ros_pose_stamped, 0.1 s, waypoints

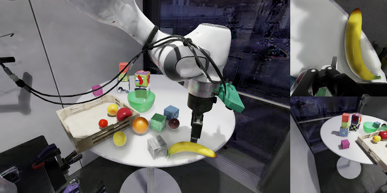R 578 -319 90, 2 0 -100, -88 -47 -2, 76. Camera 178 -490 459, 60 64 -48, 72 -69 -1
pose: {position: {x: 0.5785, y: -0.3192, z: 0.0903}, orientation: {x: -0.858, y: 0.514, z: -0.010, w: 0.006}}
gripper: {position: 0.0759}

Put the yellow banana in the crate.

pose: {position: {x: 0.5829, y: -0.3232, z: 0.0819}, orientation: {x: -0.865, y: 0.502, z: 0.003, w: 0.002}}
gripper: {position: 0.0756}
